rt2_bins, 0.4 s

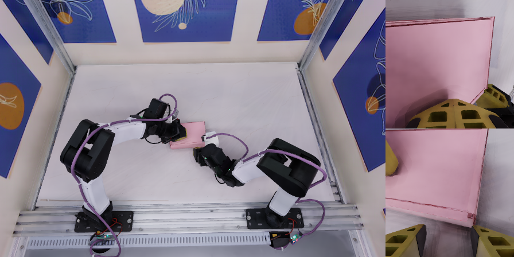R 279 -56 23, 75 33 -57, 30 -94 -16, 43. L 322 15 53, 13 -71 -69, 1 -70 72, 0. Camera -179 -11 955, 51 -1 -86, -2 -100 0

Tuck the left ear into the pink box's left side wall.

0 130 126 130 128 128 128 136 128 128 128 128 128 128 255
